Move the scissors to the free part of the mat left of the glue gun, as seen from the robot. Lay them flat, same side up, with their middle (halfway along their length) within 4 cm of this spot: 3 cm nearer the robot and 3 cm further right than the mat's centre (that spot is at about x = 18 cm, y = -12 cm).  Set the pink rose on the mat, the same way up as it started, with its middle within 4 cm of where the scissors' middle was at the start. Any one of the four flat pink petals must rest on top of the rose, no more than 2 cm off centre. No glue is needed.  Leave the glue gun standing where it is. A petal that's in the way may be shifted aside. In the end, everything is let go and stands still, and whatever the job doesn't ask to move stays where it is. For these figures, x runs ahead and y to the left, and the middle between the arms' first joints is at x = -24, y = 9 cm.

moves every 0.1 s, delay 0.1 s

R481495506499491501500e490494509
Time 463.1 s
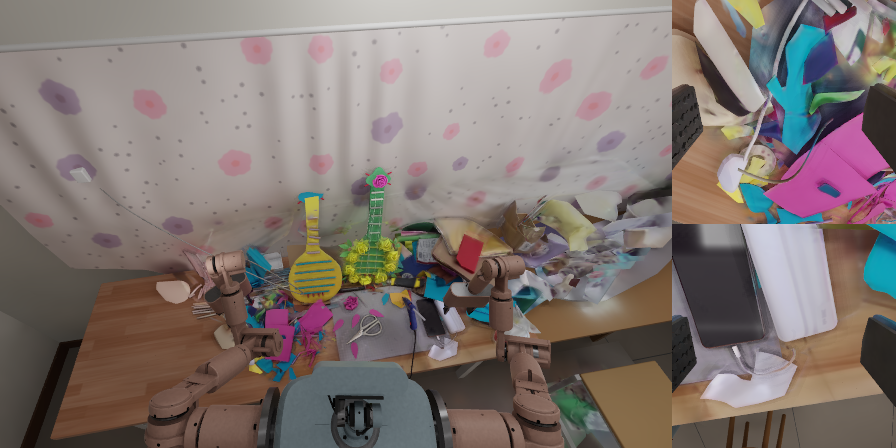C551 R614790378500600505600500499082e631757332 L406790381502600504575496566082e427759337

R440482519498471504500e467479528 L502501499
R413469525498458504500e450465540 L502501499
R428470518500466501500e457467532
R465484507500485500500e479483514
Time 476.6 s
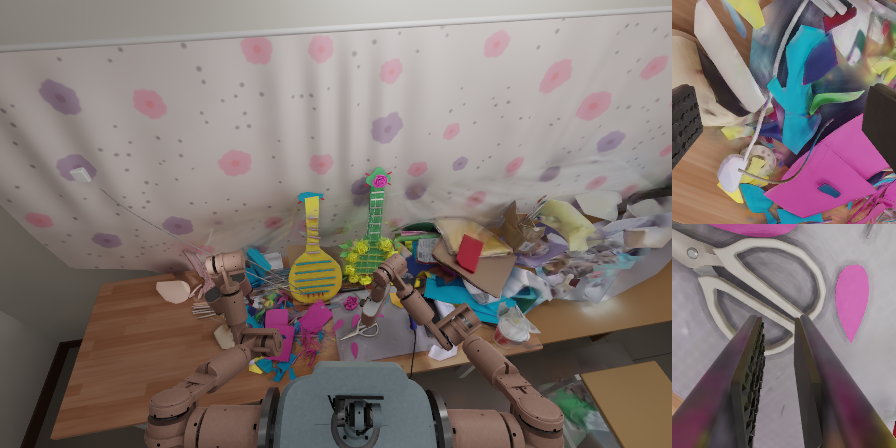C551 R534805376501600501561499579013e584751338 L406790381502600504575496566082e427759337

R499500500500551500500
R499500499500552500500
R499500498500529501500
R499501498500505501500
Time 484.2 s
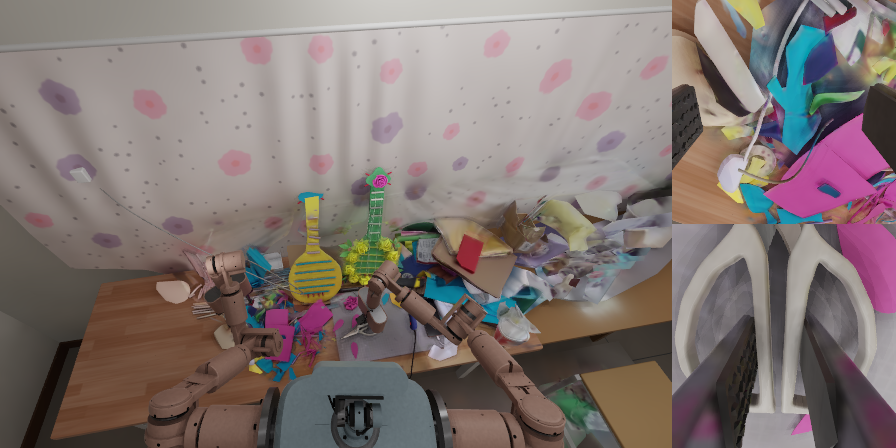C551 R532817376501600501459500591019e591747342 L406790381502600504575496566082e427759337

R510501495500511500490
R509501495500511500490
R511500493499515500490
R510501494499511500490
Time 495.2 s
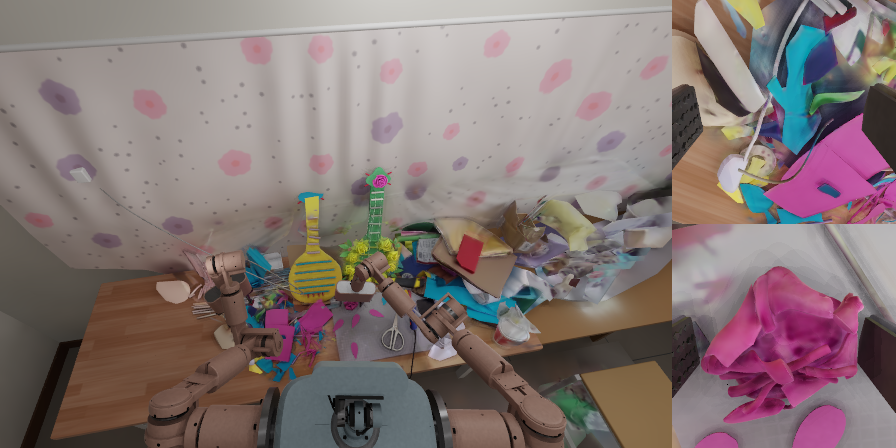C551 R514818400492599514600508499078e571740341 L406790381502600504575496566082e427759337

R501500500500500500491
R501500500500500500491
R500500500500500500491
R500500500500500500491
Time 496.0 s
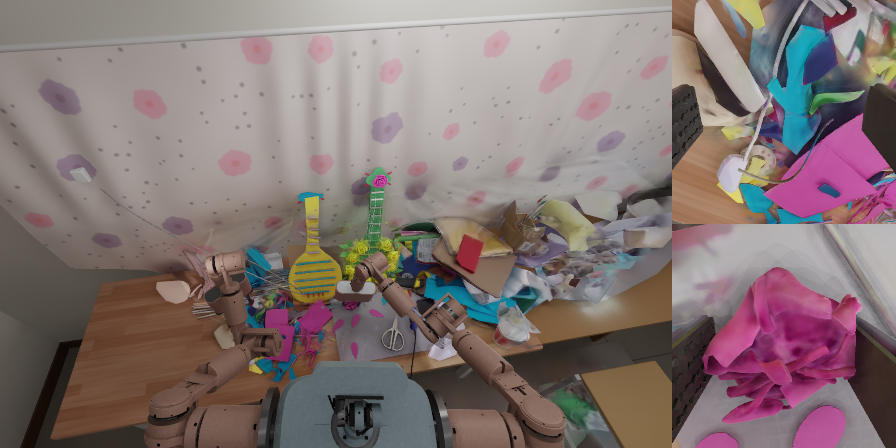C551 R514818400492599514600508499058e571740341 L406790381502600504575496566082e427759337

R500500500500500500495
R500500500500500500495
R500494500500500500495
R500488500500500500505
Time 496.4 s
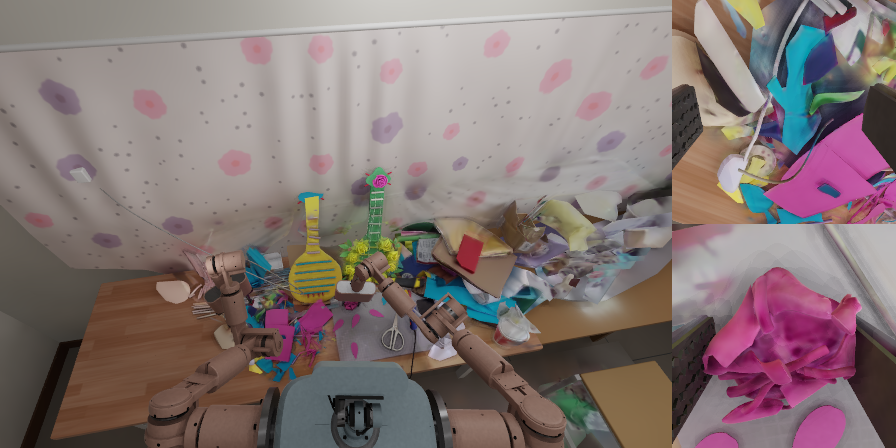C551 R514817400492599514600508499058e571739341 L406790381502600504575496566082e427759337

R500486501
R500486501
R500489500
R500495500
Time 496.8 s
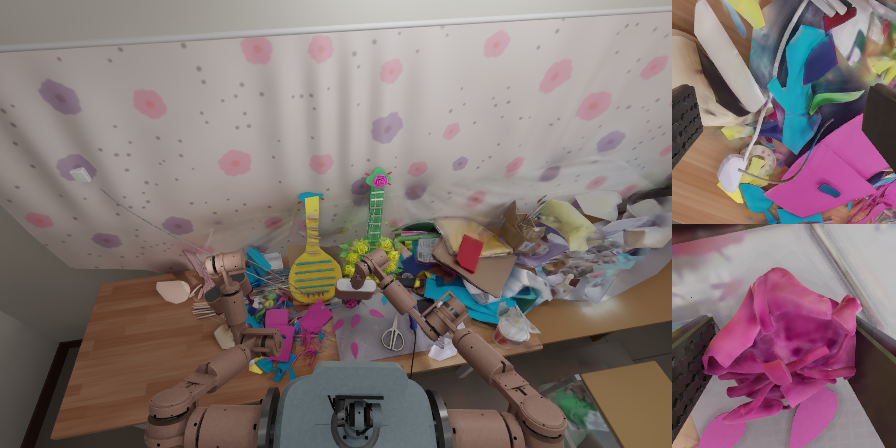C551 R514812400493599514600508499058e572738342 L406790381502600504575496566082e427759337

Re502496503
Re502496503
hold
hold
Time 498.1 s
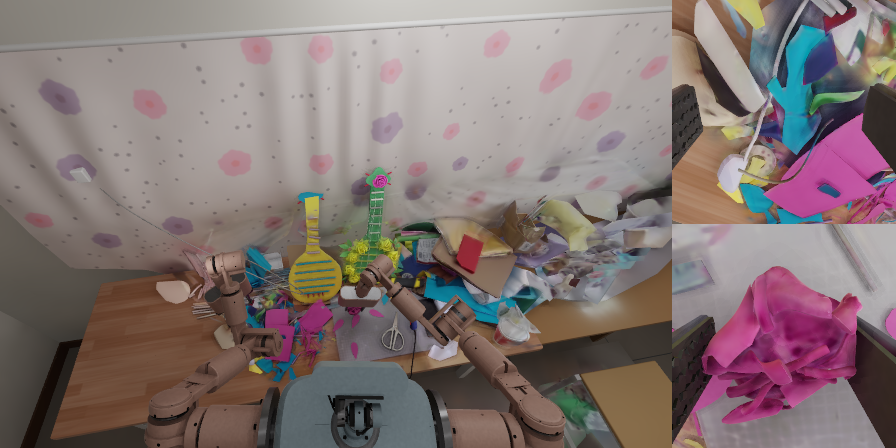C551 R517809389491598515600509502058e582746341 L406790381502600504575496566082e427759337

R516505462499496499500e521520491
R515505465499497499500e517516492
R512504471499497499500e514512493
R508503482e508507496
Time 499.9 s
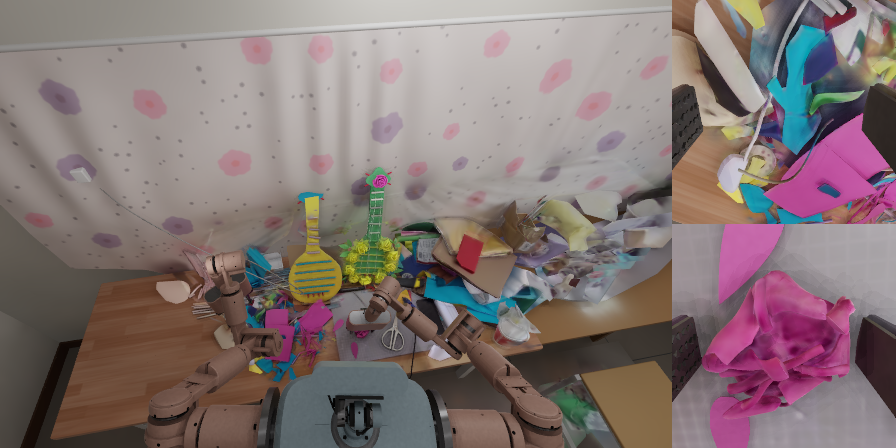C551 R524817371491599513599508508076e592758335 L406790381502600504575496566082e427759337

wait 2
R501494499
R502488498
R501486498
R501486499
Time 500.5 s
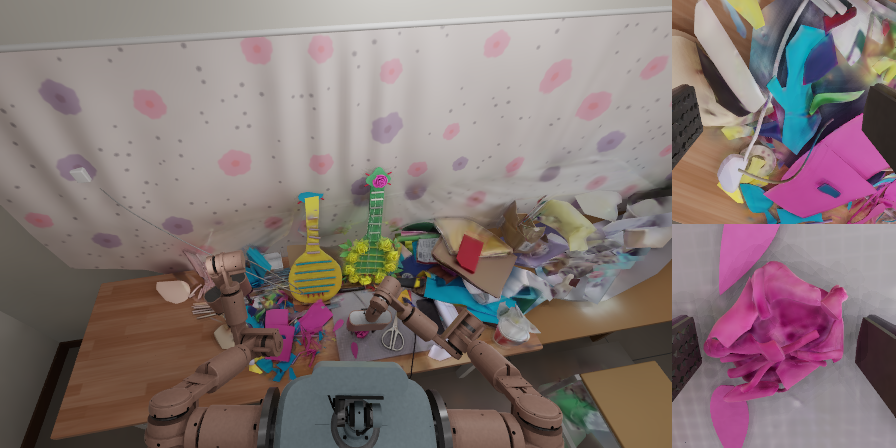C551 R524815369491599513599508508076e592757335 L406790381502600504575496566082e427759337

R501485499
R501485499
R500491499
R500492499
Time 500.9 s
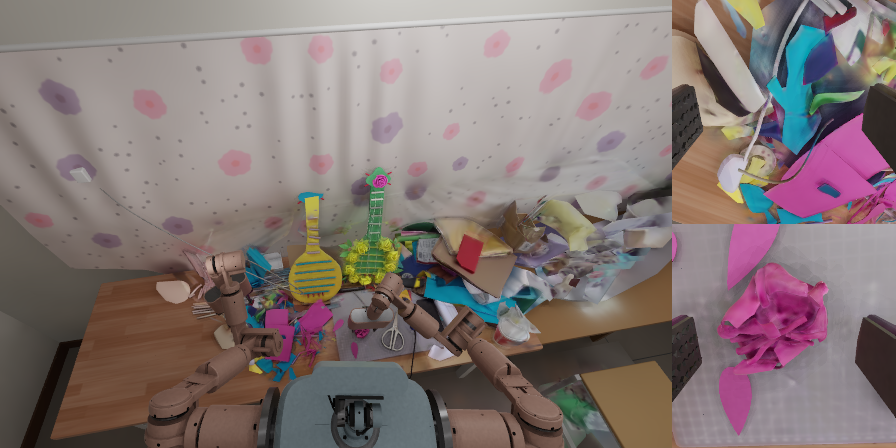C551 R525809369491599513599508508076e592755337 L406790381502600504575496566082e427759337

R501488499
R501486499
R501485499
R501485498
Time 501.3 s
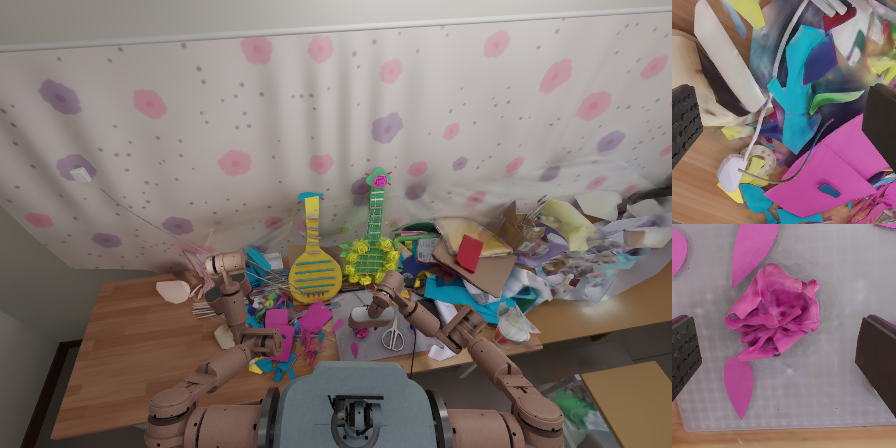C551 R526805369492599513599507508076e592754338 L406790381502600504575496566082e427759337

R500485498
R500491499
R500497500e502495504
Re502496503
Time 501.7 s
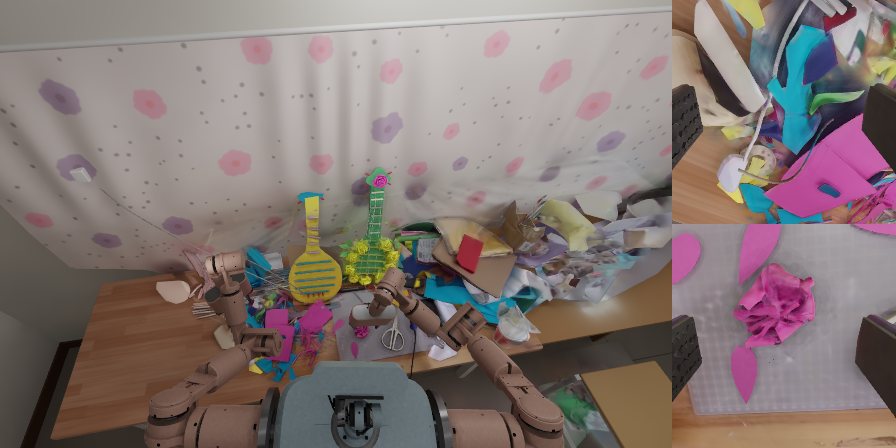C551 R526800368491599513599508508076e591752339 L406790381502600504575496566082e427759337

hold
hold
hold
R493505492497500498500e490500498
R478515473492500495500e470499493
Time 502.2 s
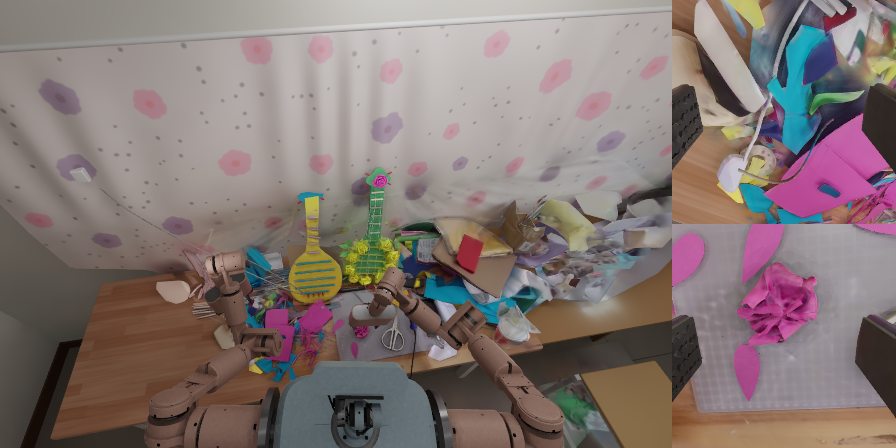C551 R526800367492599512599507508076e590751339 L406790381502600504575496566082e427759337

R468520457489500493500e456499488
R473515462492499494500e463498489
R487506481497499497500e482499494
R496500495
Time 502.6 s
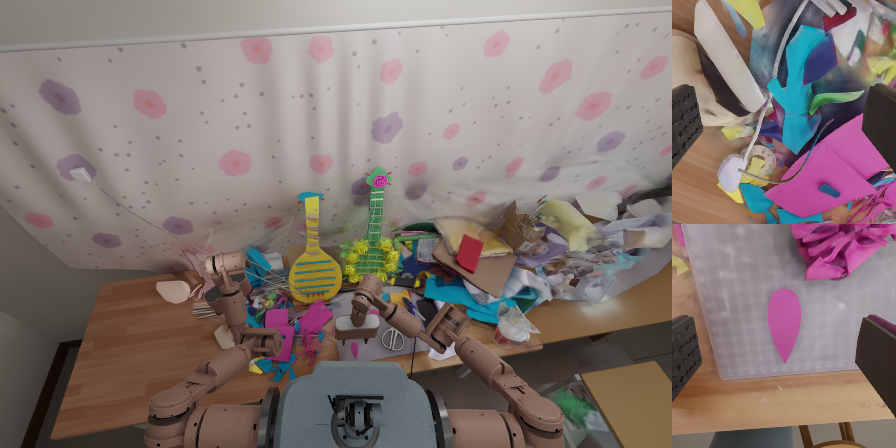C551 R516806355499600501600501507076e578750337 L406790381502600504575496566082e427759337

hold
hold
hold
R501506500500500500465
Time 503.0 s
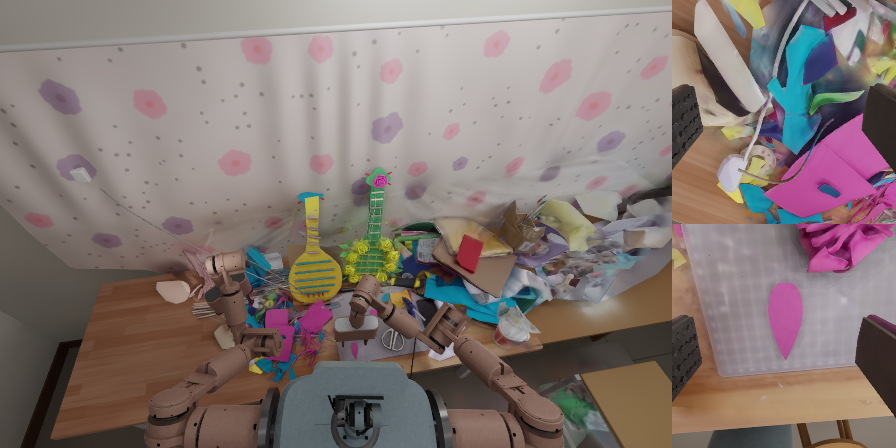C551 R515806354500600501600500508076e577750336 L406790381502600504575496566082e427759337

R502512500500500500465
R502514500499500500487
R502515500
R502515500
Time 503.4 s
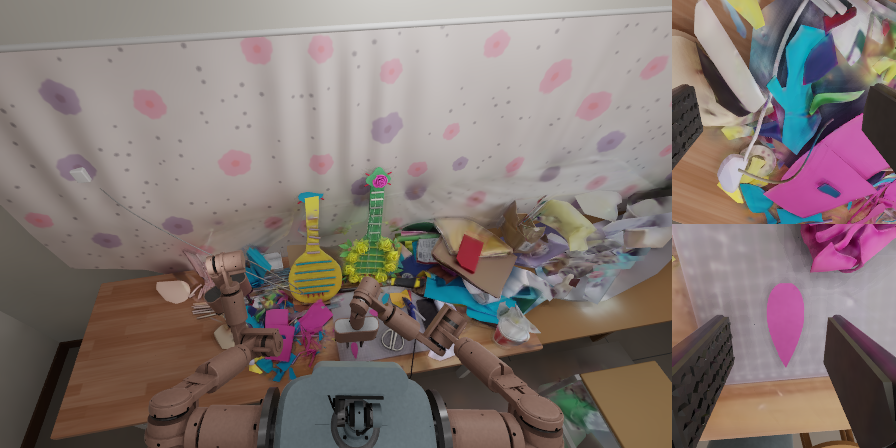C551 R516810354500600500600500508044e578752335 L406790381502600504575496566082e427759337

R502513500
R502513500e507501501
R501514499e507501502
R501514499
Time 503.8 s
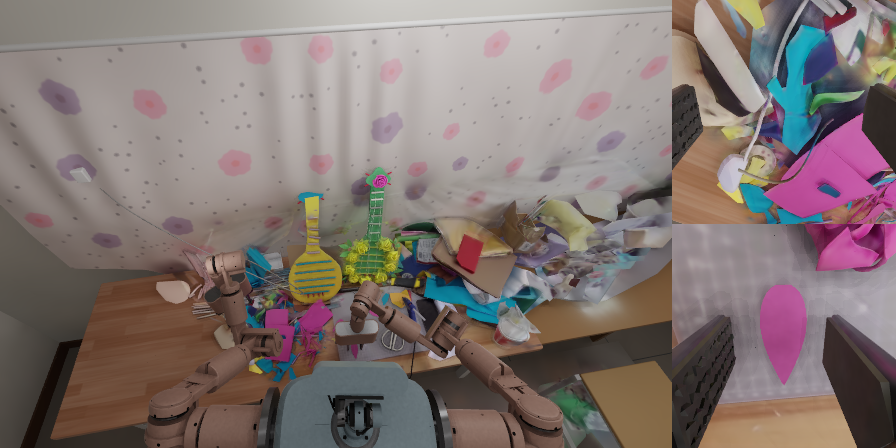C551 R516817354500600500600500508043e580754334 L406790381502600504575496566082e427759337

R500510500
R500507500
R500505500
R500505500
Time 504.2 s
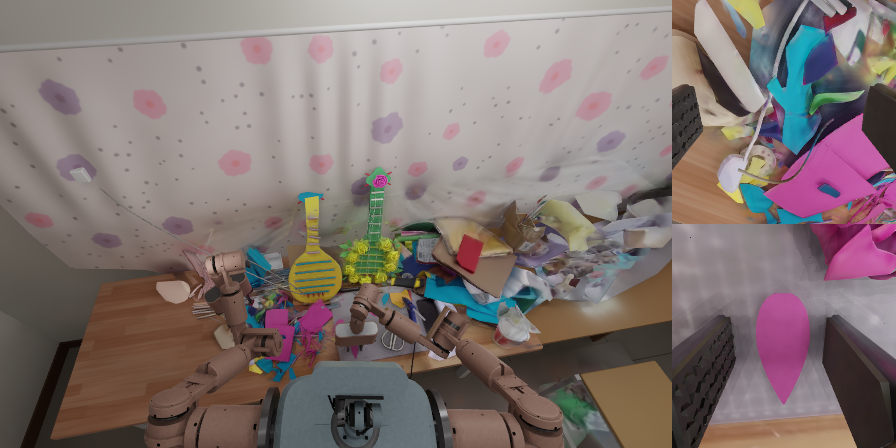C551 R516820354500600500600500508043e581754334 L406790381502600504575496566082e427759337

R500502500
R500498500
R501498500500499500475
R500499500501499500475
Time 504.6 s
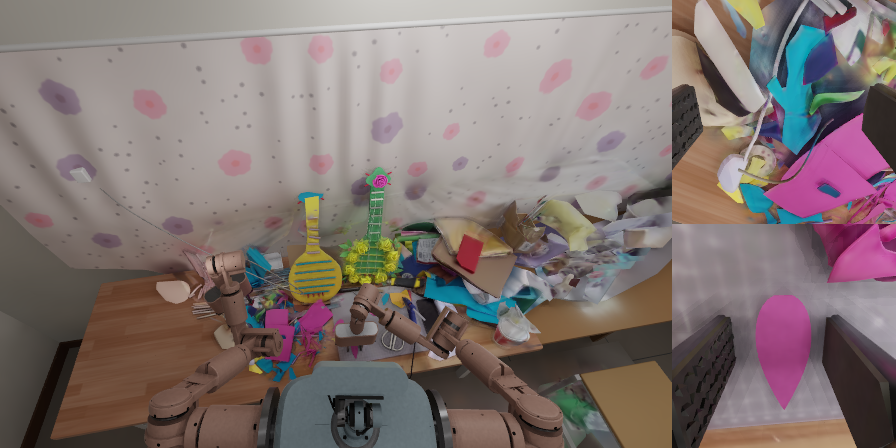C551 R516821354500600500600500508042e581755334 L406790381502600504575496566082e427759337

R500500500500500500491
R500500500500500500494
R500500500500500500494
R500500500500500500494
R500494500500500500504
R500488500
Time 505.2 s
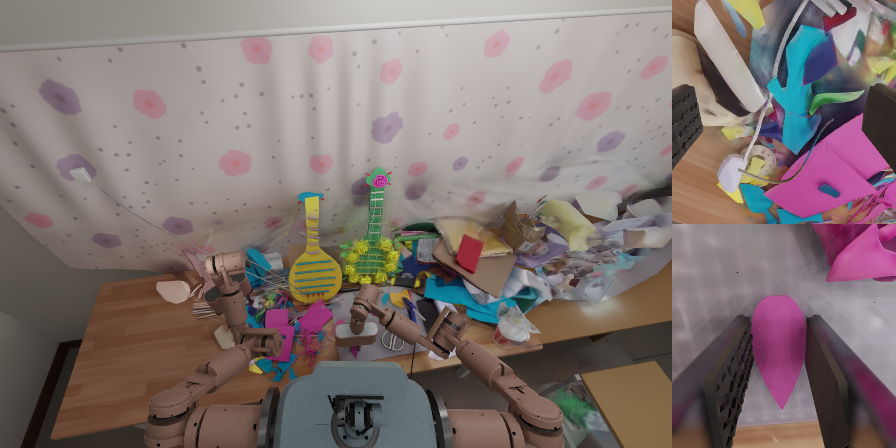C551 R516820354500600500600500508025e581754334 L406790381502600504575496566082e427759337

R500486500e501491508
R500486500e502490508
R500489501
R500489501
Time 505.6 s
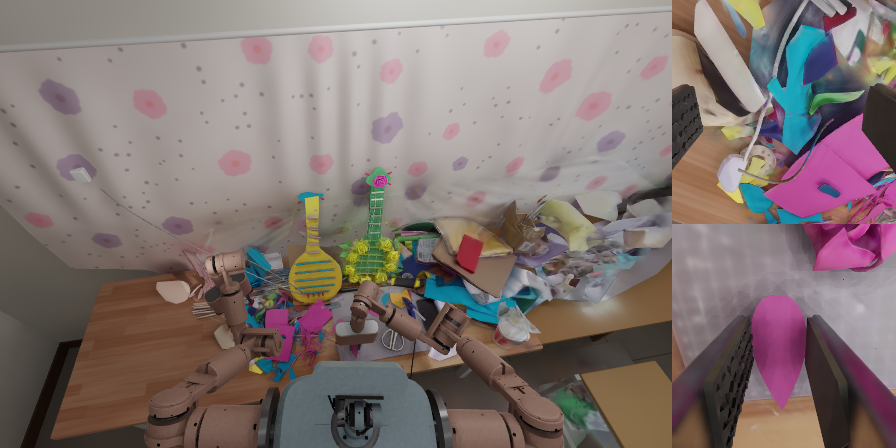C551 R516815354500600500600500508025e581752336 L406790381502600504575496566082e427759337

R500487500
R500485500
R499485500
R499489500
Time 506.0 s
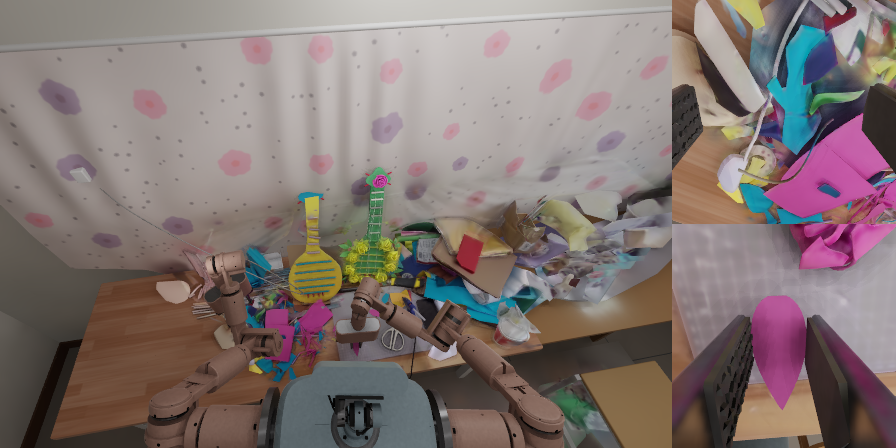C551 R517810354501600500600499508025e581750338 L406790381502600504575496566082e427759337

R500495501
Re503496503
hold
hold
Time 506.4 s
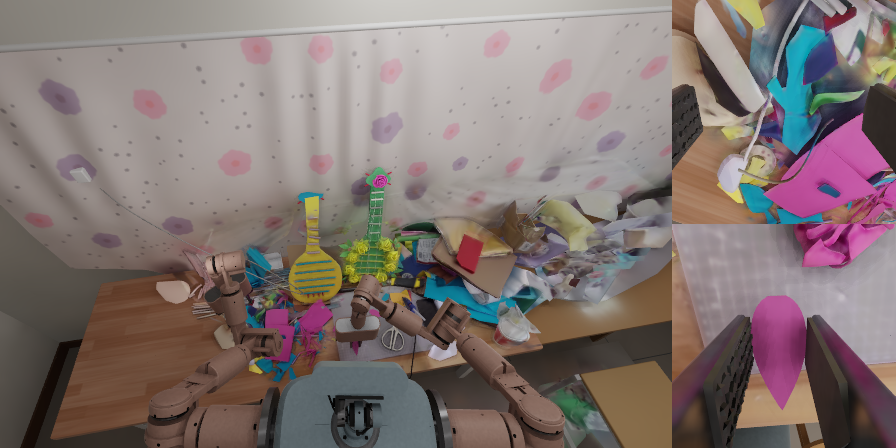C551 R516807354500600500600500508025e580748339 L406790381502600504575496566082e427759337

hold
hold
R499499505e499501499
R499494518502500501500e495504496
R502490530502500502500e492507493
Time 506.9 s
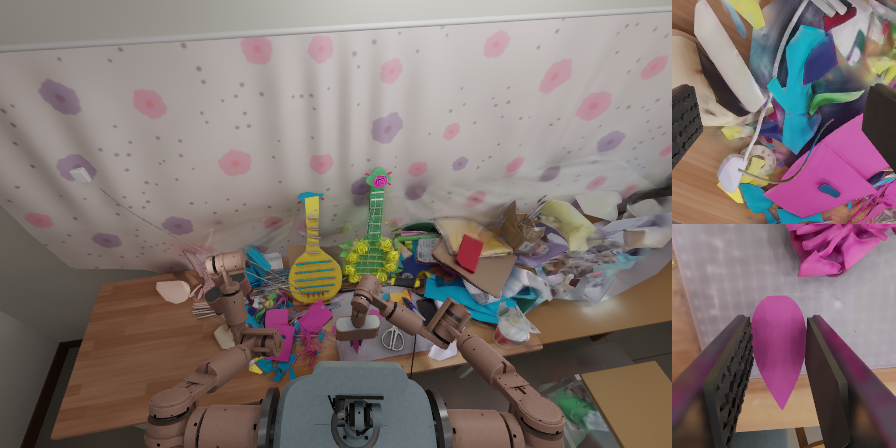C551 R517807356500600501600500509025e580748339 L406790381502600504575496566082e427759337

R509491535e490509491
R516494533e489508491
R519498523498502499500e491507492
R514500513497502499500e493503495
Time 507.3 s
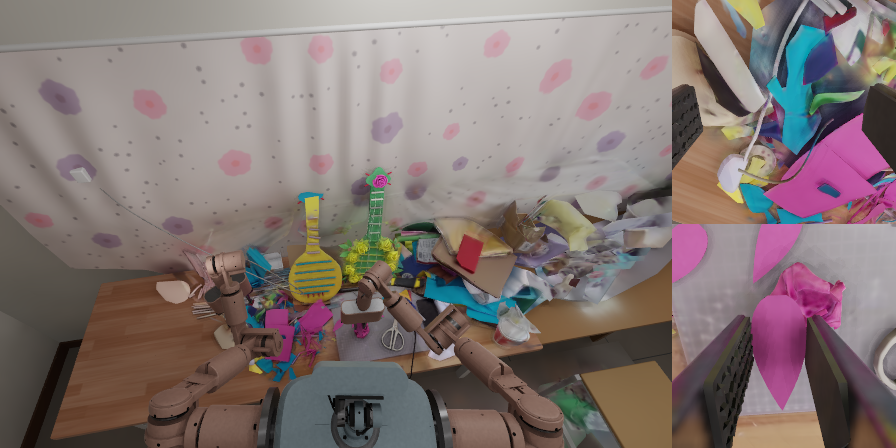C551 R522803370500600502600500510025e576751336 L406790381502600504575496566082e427759337

R505501504e497501498
hold
hold
hold
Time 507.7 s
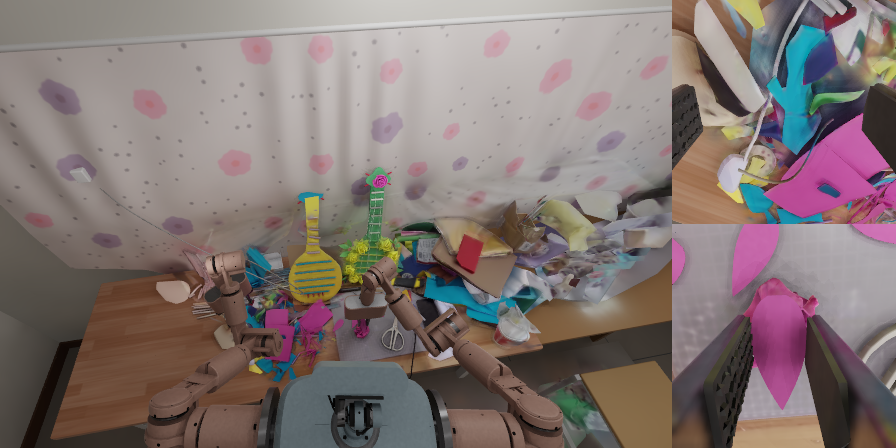C551 R525804372500600500600500508025e575752335 L406790381502600504575496566082e427759337

hold
R500506500
R500512500
R500514500
R500514500
R501510500e508501503
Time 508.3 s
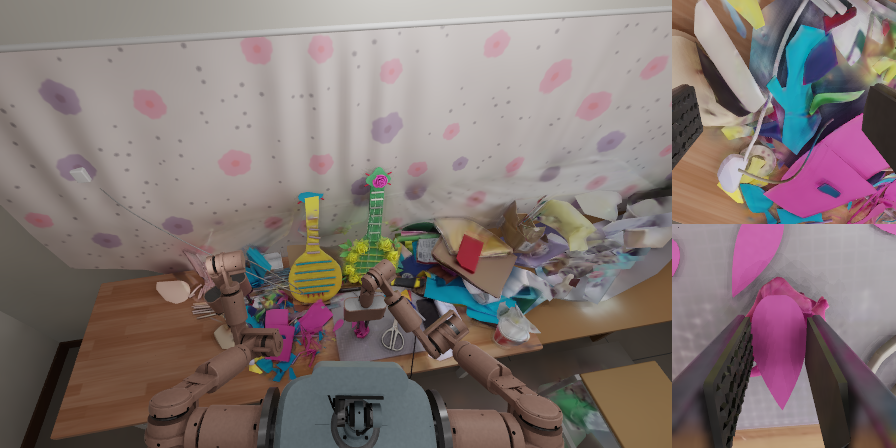C551 R524808372500600500600500508025e575753334 L406790381502600504575496566082e427759337

R501508500e509499504
R502507501
R501504500501500500516
R500501500501500500516
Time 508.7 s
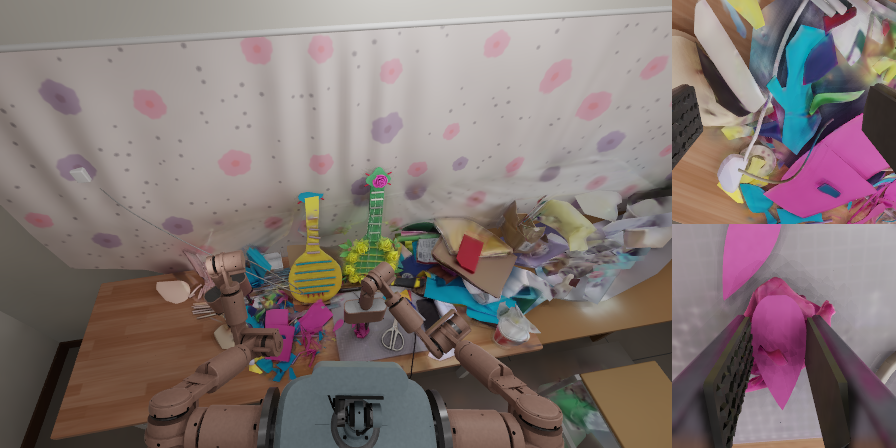C551 R524811372500600500600500508029e577754334 L406790381502600504575496566082e427759337

R500500500500500500506
hold
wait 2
R500494501
R500488500
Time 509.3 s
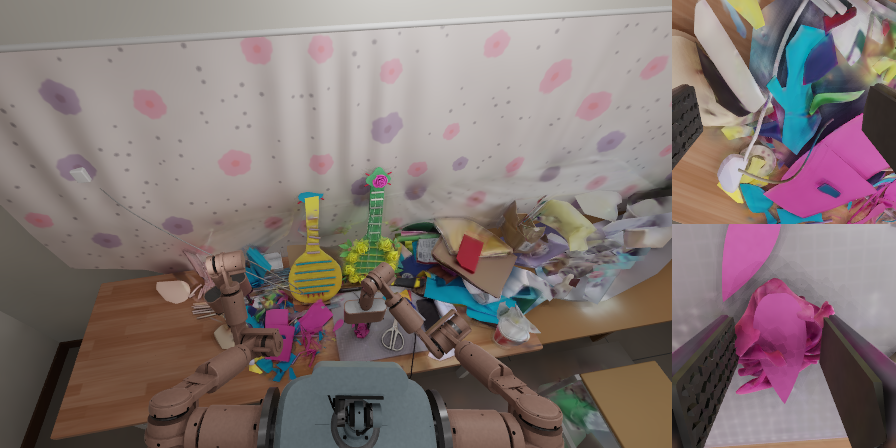C551 R524811372500600500600500508040e577754334 L406790381502600504575496566082e427759337

R500486500
R500486501e503489509
R499485501e503488510
R500486501
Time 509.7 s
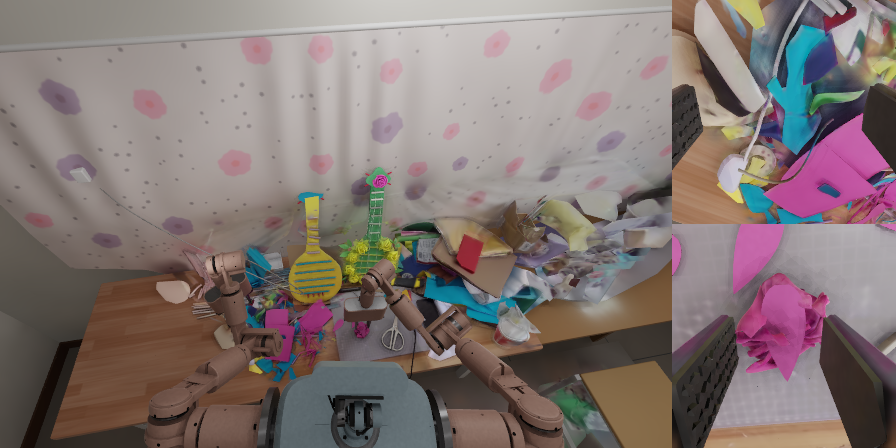C551 R524806372499600500600501508040e578751336 L406790381502600504575496566082e427759337

R500486500
R500486500
R500486501
R499485500
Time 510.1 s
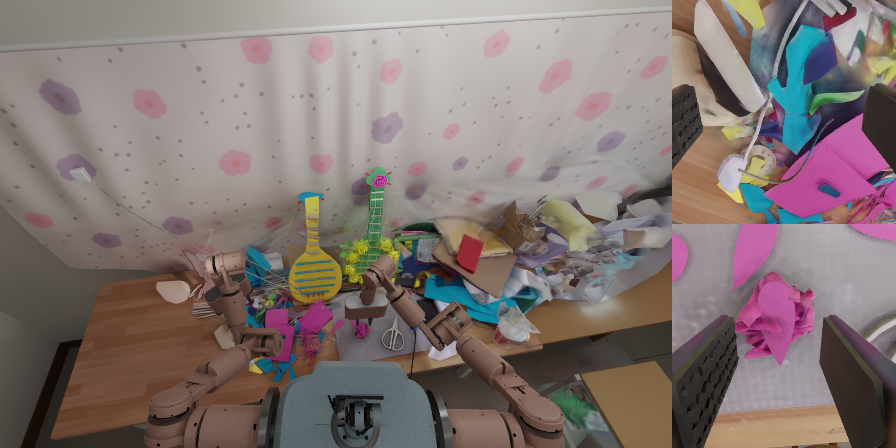C551 R525801372500600500600500508040e578748339 L406790381502600504575496566082e427759337

R499485500e503487509
R499486501e504487509
R501492501
R501498501
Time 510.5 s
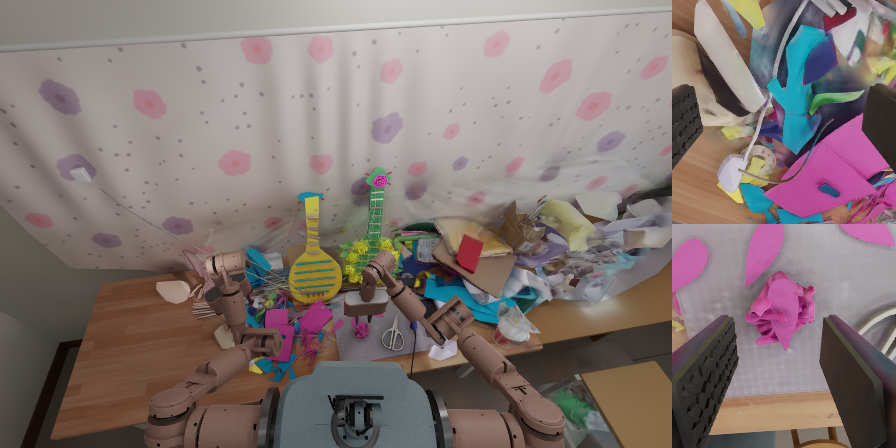C551 R524795372499600500600501508040e578744341 L406790381502600504575496566082e427759337

hold
hold
hold
hold
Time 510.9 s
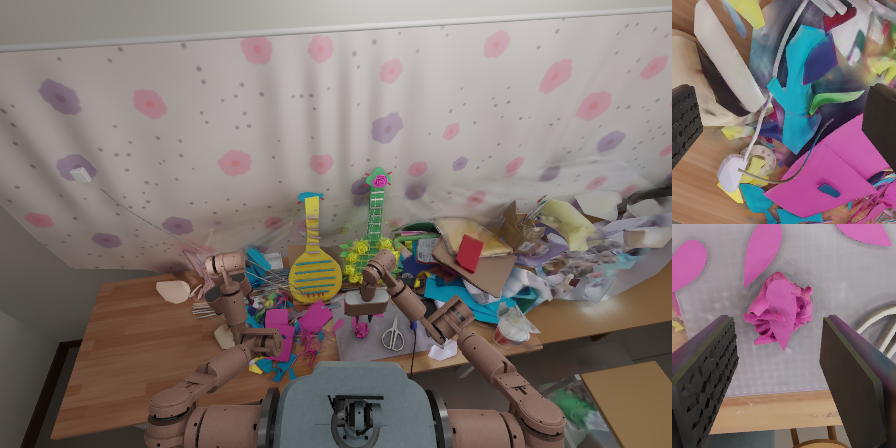C551 R524794372500600500600500508040e578744341 L406790381502600504575496566082e427759337

hold
hold
hold
hold
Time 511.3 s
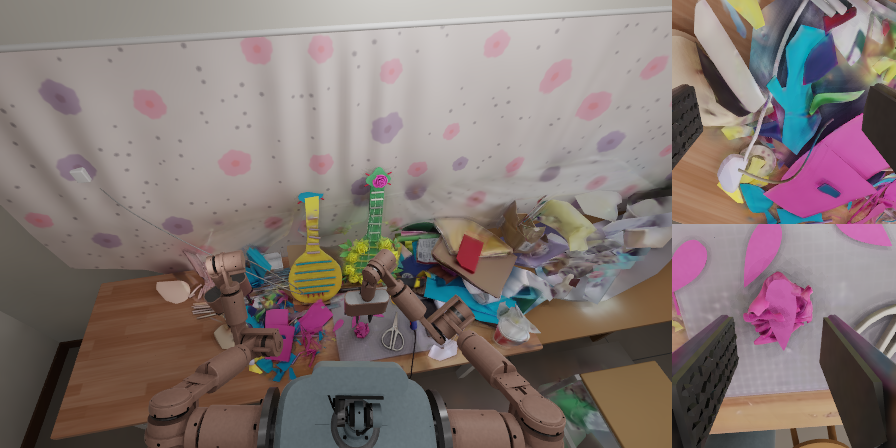C551 R524794372500600500600500508040e578744341 L406790381502600504575496566082e427759337

hold
hold
hold
hold
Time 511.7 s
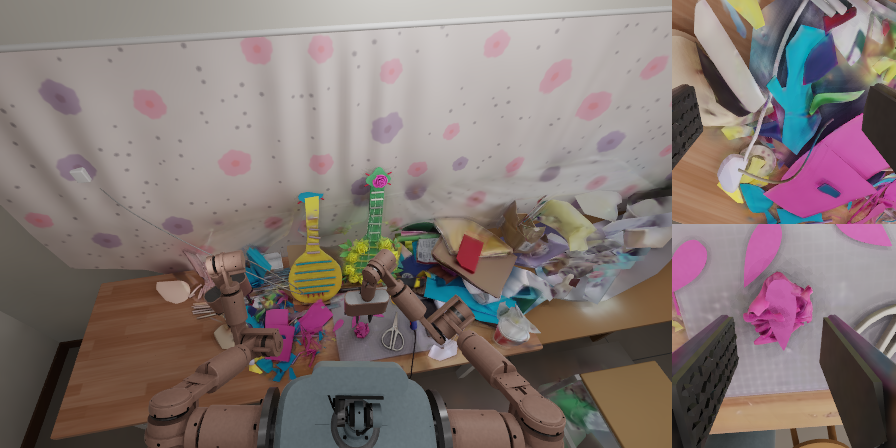C551 R524794372500600500600500508040e578744341 L406790381502600504575496566082e427759337

done
